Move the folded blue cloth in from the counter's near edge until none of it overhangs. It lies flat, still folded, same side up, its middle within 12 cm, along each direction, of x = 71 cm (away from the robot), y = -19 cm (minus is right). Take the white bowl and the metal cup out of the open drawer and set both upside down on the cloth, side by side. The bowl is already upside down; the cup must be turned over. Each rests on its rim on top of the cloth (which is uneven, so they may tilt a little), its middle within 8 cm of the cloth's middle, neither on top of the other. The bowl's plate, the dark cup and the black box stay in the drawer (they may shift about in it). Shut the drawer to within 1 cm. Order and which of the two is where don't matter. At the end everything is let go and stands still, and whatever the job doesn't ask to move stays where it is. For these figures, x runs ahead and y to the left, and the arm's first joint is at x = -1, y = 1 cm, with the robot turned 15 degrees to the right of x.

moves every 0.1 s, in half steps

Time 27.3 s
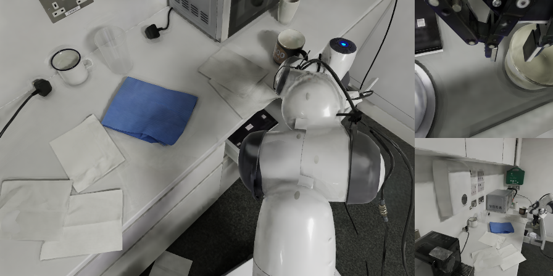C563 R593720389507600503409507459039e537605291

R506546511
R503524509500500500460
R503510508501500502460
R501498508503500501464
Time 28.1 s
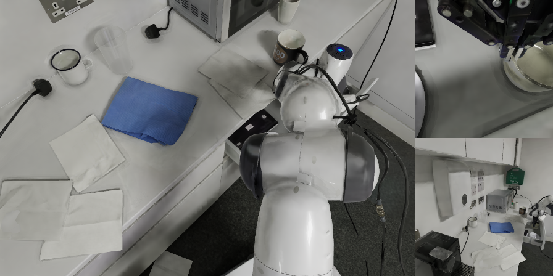C563 R594725390507600503409508459004e538610292

R499498498498500501495
R499498498498500501495
hold
R499498498
R499498498
hold
R499474496
R498450494
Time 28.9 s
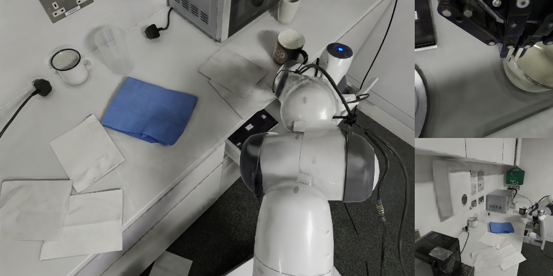C563 R594724390506600503409507458004e538609292

R495426491
R489406483
R479382471
R469366456
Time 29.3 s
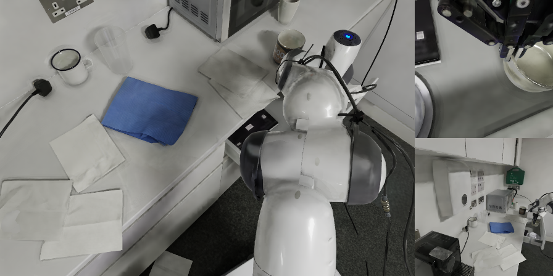C563 R593712392506600504409507459004e537603290

R466374446
R468388441
R476428445
R486464450
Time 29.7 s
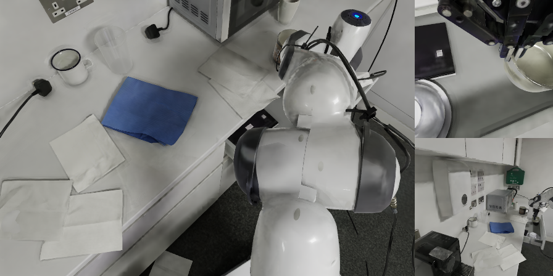C563 R589696390505600505409506458004e533593285

R493488458496502495495
R497498463496502495495
R499496468496502495495
R499492475498500494495
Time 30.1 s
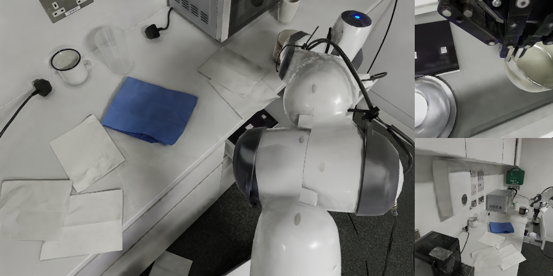C563 R589696387504600503409506458004e533592284

R499492479
R498496484
R500502489
R502506493
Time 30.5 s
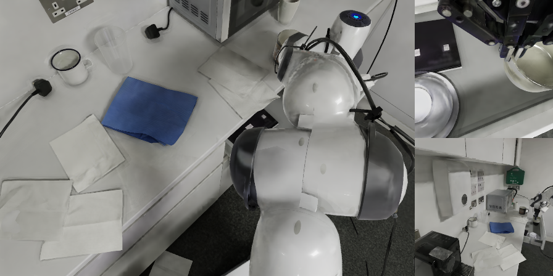C563 R588695385506600503410507458004e532589282

R504506499
R503504503
R502502506
R502500506
R502500506
R502500506
R502500506
R502500506
R502500506
R502500506
R501500504
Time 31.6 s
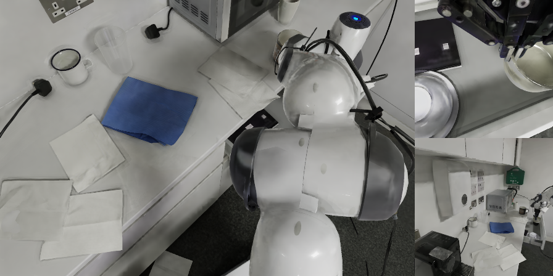C563 R589695384507600503409507458004e532588282

R501502504
R501502502
R501504502
R503504501
R477470485499504509495
R452436468498508518495
R429404449497512527495
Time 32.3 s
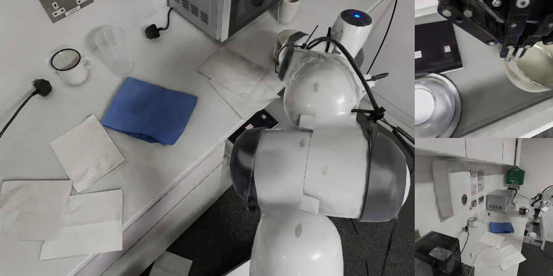C563 R587692384505600503408505460004e532587281

R409380437498512535495
R397372427499514539495
R392374418500514540495
R381386417500514542495
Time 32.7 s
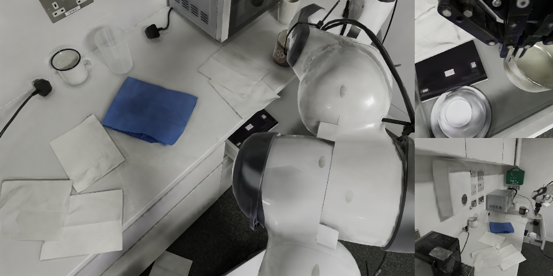C563 R577674378491600502406492466004e531577272

R371396419499516545495
R369422432499516545495
R370442445499514545495
R376458456499514543495
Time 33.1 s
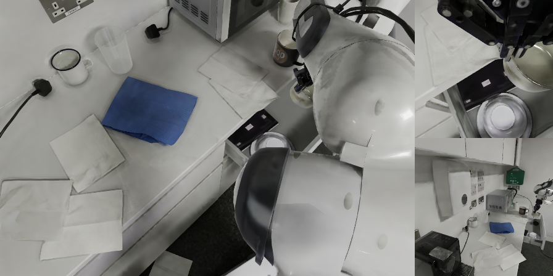C563 R563663372475597503407477473004e531569263

R377472466499514543495
R375480473500514542495
R376482475500514542495
R375482477500514542495
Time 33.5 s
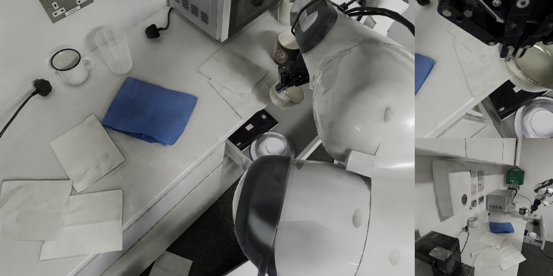C563 R548660370459591505410460480004e530567260

R375480477499514543495
R377476476499514543495
R377476478499514543495
R379474478500516542495
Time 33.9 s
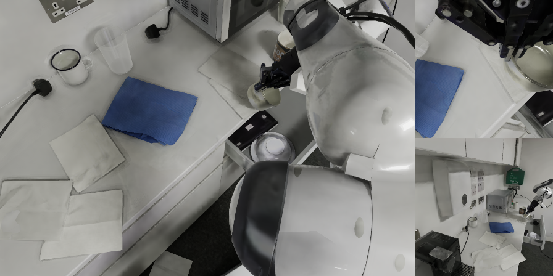C563 R531660370442581508419443487004e530566258

R379474478500516542495
R381474477500516542495
R382474479500516540495
R384474480500516540495
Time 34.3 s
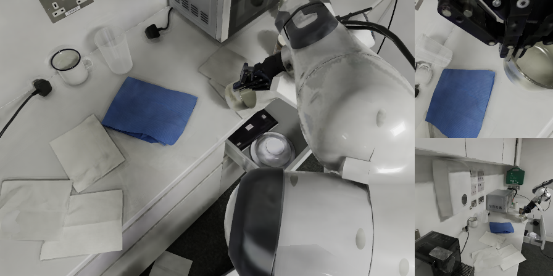C563 R514658370428569511430429493004e528565257

R387474481502518540495
R388474483502518540495
R392476484501518538495
R392476484501518538495
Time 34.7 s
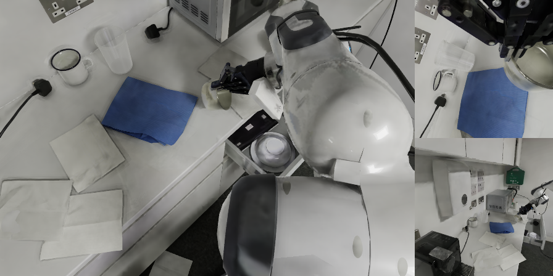C563 R498657370418554516445417499004e527565256

R395478485503520537495
R396478484502520535495
R399480485504520535495
R403480486504518535495
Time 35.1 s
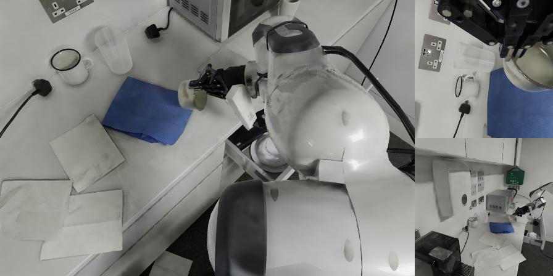C563 R483655370411539522461408504004e525565256

R431482485504514524495
R447494487504514522495
R456502490504514522495
R468504493504512518495
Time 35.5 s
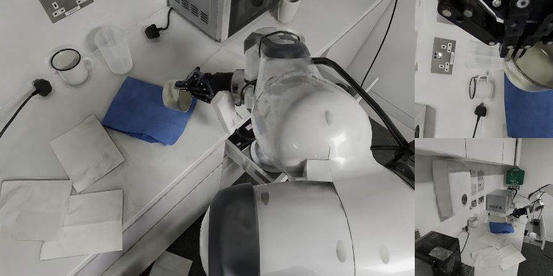C563 R474655369408529526472404507004e523565256

R475516494505510515495
R480520497505508513495
R482520498505508513495
R484518497505506513495
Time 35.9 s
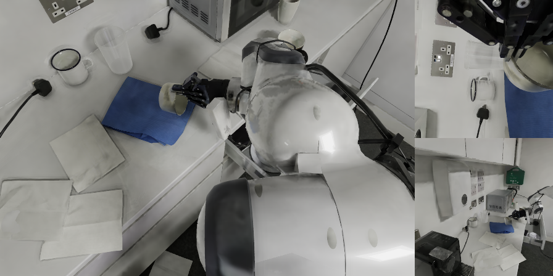C563 R472659369408525529476403508004e522566258

R486510497504506511495
R486506497504506511495
R486504497505504513495
R485504495505504513495
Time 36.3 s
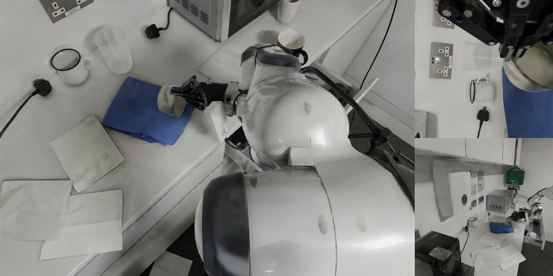C563 R470662370408523531479403508004e522567260

R488504496506504511495
R492500495505504509495
R494496494505504509495
R494496494505502507495
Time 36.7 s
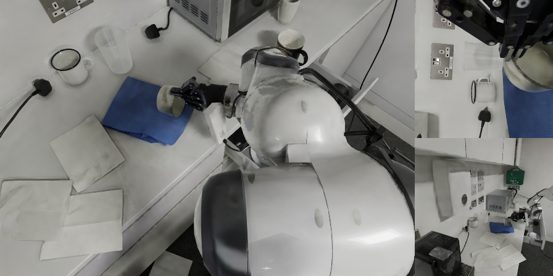C563 R470663370407521531480402508004e522568261

R493496492505502507495
R493496492505502507495
R495496493504502505495
R498496494
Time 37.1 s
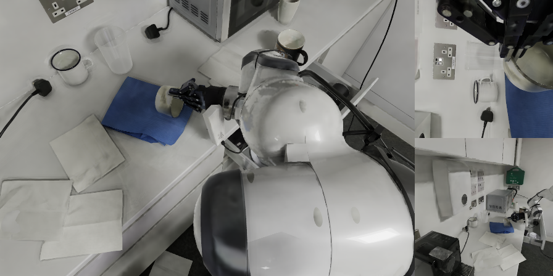C563 R469663370407519532483402507004e522568261

R501496496
R501496496
R501496497
R501496497
R501496497
R501496497
R501496497
R501496497
hold
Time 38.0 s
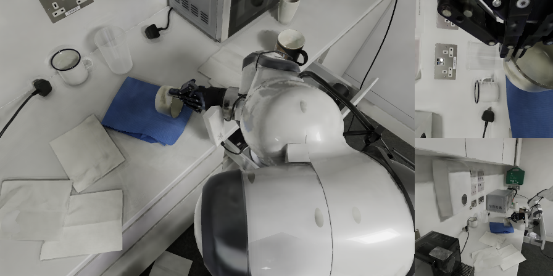C563 R469663369407518533483402506004e522568261

hold
hold
hold
R501500502500500500522
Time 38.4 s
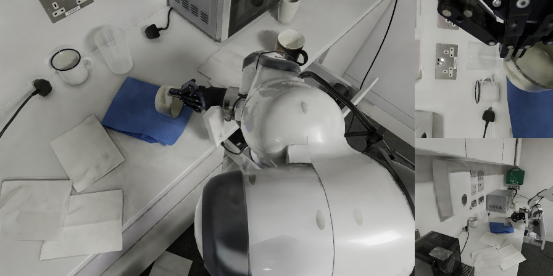C563 R469662369407518533483402506004e522568261

R500500500500500500522
R500502500500500500521
R500502500500500500512
hold
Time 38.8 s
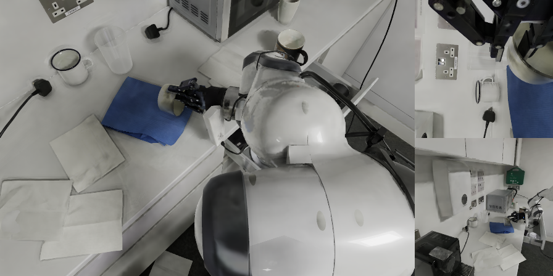C563 R469662369407518533483402506026e522568261

hold
hold
hold
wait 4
R523496494
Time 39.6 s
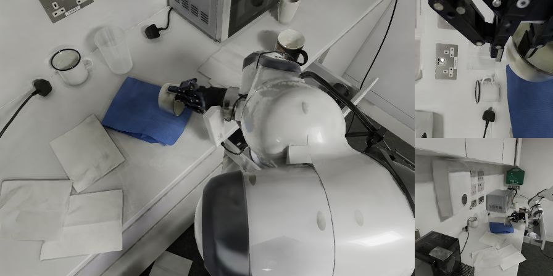C563 R469662369407518533483402506026e522567260

R546492486
R549484482495500487508
R544476480491498476508
R526466482486498462517
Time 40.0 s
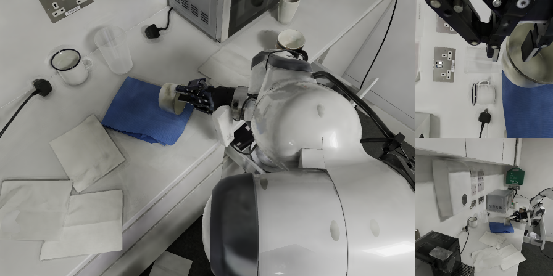C563 R476661368408523533478403508035e524566258

R510460488482500451510
R499462492480500445519
R494464496480502444511
R492470503480502444517
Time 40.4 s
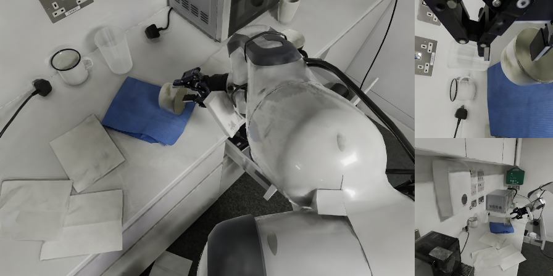C563 R476656365417549527454413516055e523561248

R495476510480504444508
R493484515482504445511
R492490520482506445500
R489494523484506444507
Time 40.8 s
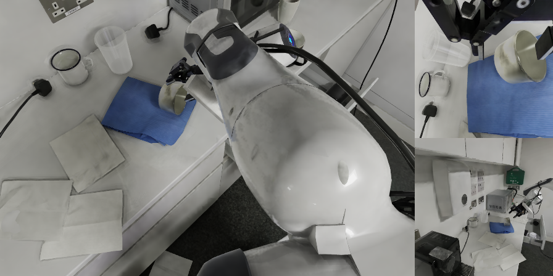C563 R475654364434572520432431524067e521559243

R488496526484506444500
R487494528484506444508
R486496533487506445500
R484500533485504446508
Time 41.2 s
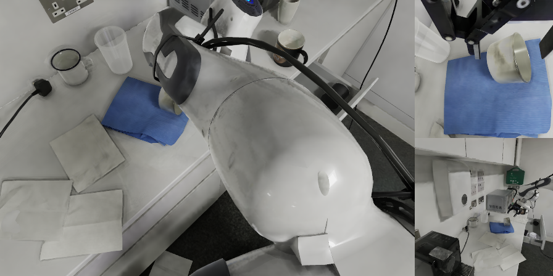C563 R474653364457589514416454529076e518559243

R484504533482504445500
R487506534482504443507
R488504536482504443500
R488502538483504442507
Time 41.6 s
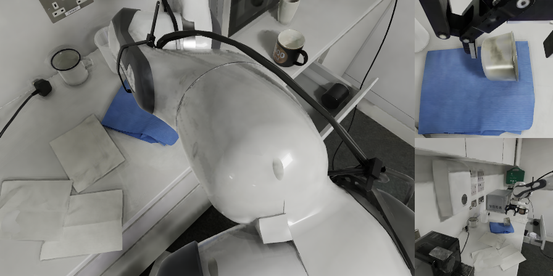C563 R471653364482598504407481531083e513562249

R489502540483504442500
R491502539489504457500
R495502538496506472500
R500500536500504483500
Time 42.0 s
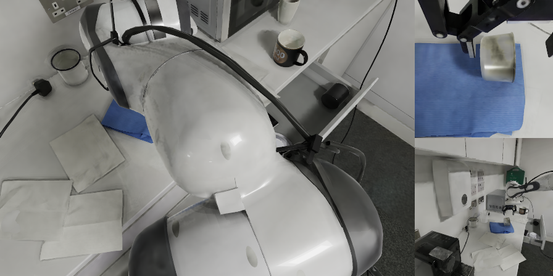C563 R469653366499600498405500532087e507567255

R506496528502504487500
R506494523502504489500
R502494518503504490500
R497496516502502493500
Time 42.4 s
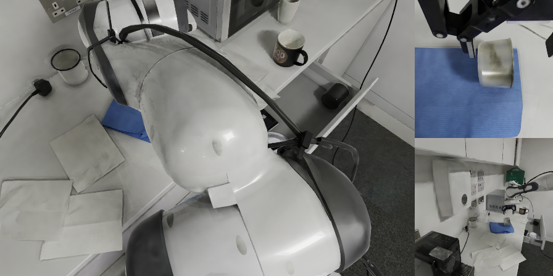C563 R470653368502600498406503533087e506569257

R495500510
R498500507
R501500504
hold
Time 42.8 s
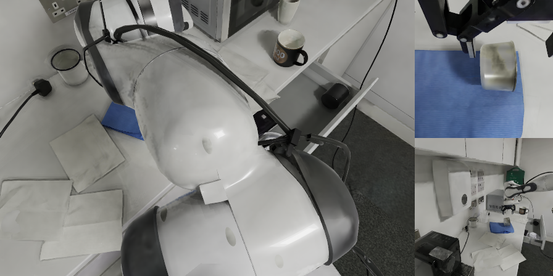C563 R470653369504600498406504534087e505570258

hold
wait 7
R498520511500498500500
R497542527499496498500
R497568527
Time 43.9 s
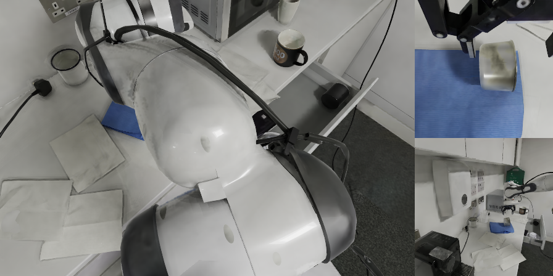C563 R470655369505600498406505534087e504571259

R498590529
R497588527
R497580522
R497552516503498503460
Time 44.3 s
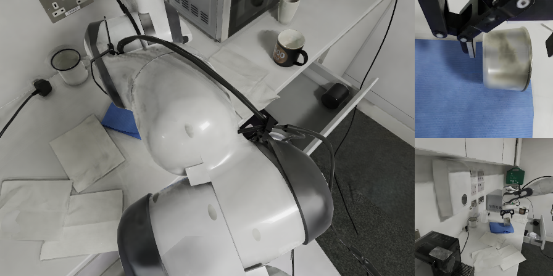C563 R470667371507600496406508533086e502574263

R498530511503498503460
R497514510504498505460
R497508510504498505460
R497506510504498505460
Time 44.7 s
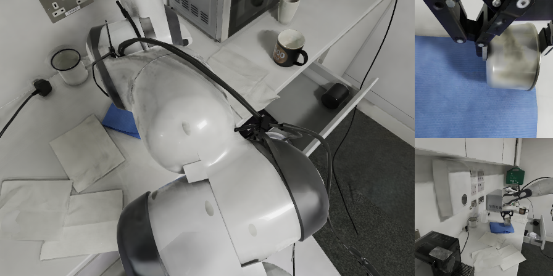C563 R470668371508600496406508533059e501575264

R497508510504498505460
R497508510504498505460
R498508505502498506460
R496508501
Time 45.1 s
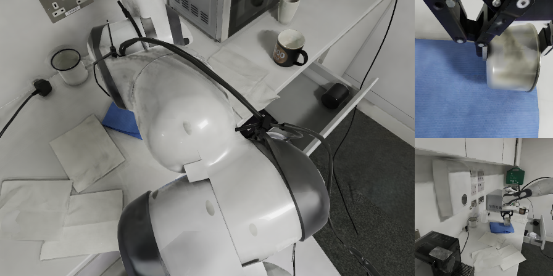C563 R470668373507600498406507532058e501575264

R496508499
R494508496
R494510496
R494486494504502518490
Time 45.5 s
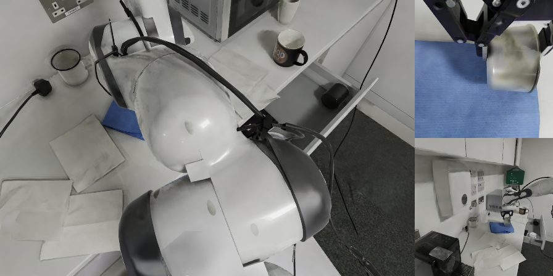C563 R471668373506600498405506532058e502575264

R492462495510502533490
R490456489514502546490
R493452479516500550490
R491458469516500551490
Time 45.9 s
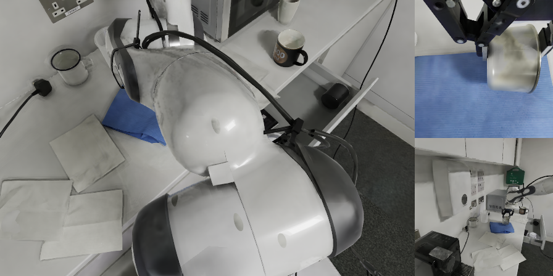C563 R469665376483598507407481533058e507570260

R488464462516500551490
R486472460516500551490
R484476461516498550490
R482478462516498550490
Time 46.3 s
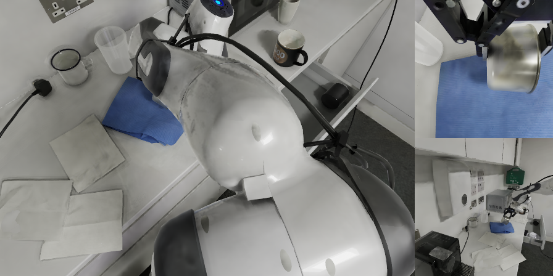C563 R467664373457589516417454530058e513565254

R481476464518498551490
R480474469518498551490
R479470471518498551490
R478468474518498551490
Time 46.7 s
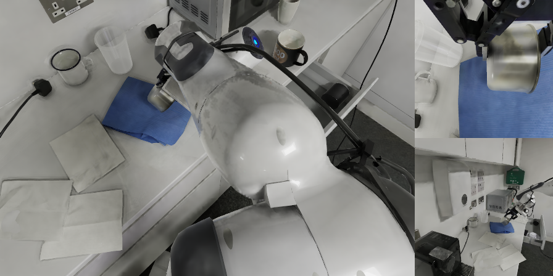C563 R466665371436573524432431526058e517563252

R474468475520496548490
R473478478514494538490
R472484482509492526490
R471478489504492518490
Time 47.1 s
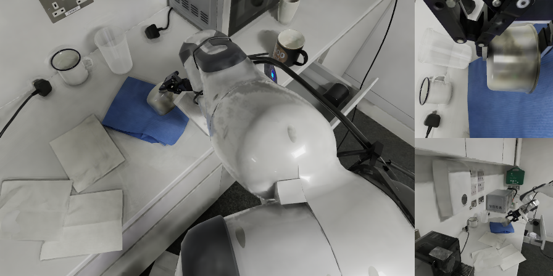C563 R467667368427561530443421522058e518563251

R470478494503492514490
R469480496502492512490
R470484500502492512490
R473490501502492510490
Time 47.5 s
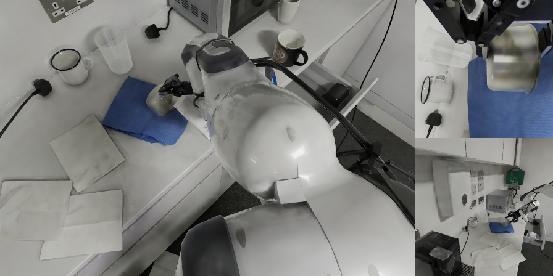C563 R466668368426560531445420522058e519563251

R473490501502492510490
R473494501501490508490
R473496501499490509490
R473496501499492509490
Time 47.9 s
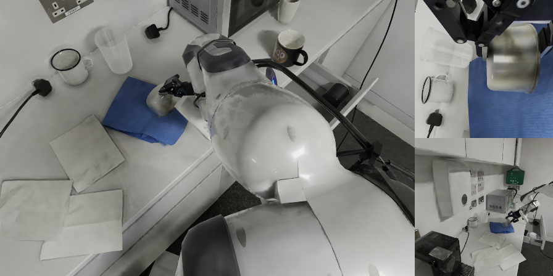C563 R466668368425559531445419521058e519563252

R473496501499492509490
R471496502498492507490
R471496502498490507490
R471496502498490507490
